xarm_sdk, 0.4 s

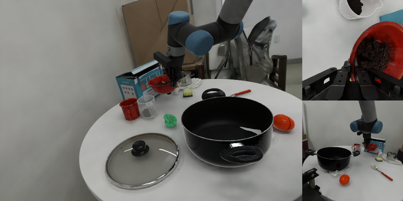R 715 -154 125, 35 -10 -93, 89 -26 37, 4. Camera 206 454 405, 69 -61 -40, -71 -67 -21
arm.set_servo_cartesian([715.4, -154.3, 125.3, 158.4, 0.0, 73.6])
arm.set_gripper_position(42)

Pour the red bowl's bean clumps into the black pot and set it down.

arm.set_servo_cartesian([685.2, -135.7, 150.2, 161.1, 0.3, 74.3])
arm.set_gripper_position(3)
